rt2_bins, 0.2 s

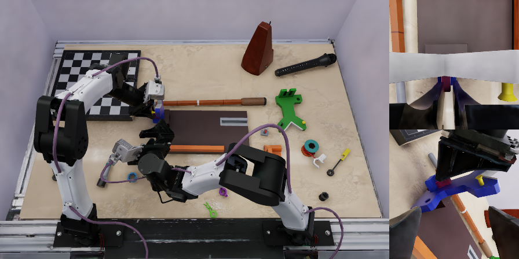R 284 115 109, 93 34 -15, 30 -44 85, 86. L 378 133 67, -2 -72 -69, -100 1 2, 10. Camera -165 -13 957, 48 1 -88, 0 -100 -1

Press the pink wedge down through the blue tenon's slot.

0 129 126 128 129 129 127 6 128 128 129 127 129 129 255
